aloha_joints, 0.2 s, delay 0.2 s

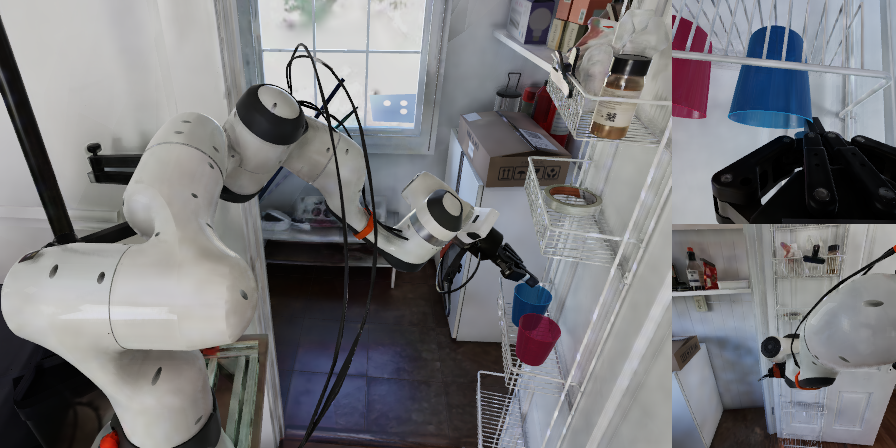R joints -95 -75 122 -97 -5 164 85, 672 368 25, 76 -32 -57, 31 94 -12, 2. Camera 189 -376 647, 6 85 -53, 100 -6 0
[-1.654, -1.302, 2.133, -1.693, -0.090, 2.858, 1.482, 0.02]

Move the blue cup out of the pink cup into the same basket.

[-1.655, -1.299, 2.138, -1.691, -0.087, 2.865, 1.481, 0.00]
